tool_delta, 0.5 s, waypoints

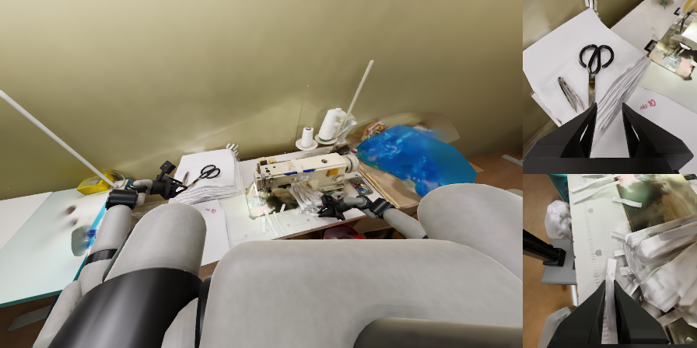R 270 656 333, -67 74 -1, -2 0 100, 12. L -371 522 412, 44 68 58, 79 1 -61, 39. Base. Camera 669, -1 74 68, 100 2 0

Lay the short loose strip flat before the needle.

R503495498501500500488 L500500500500500500501
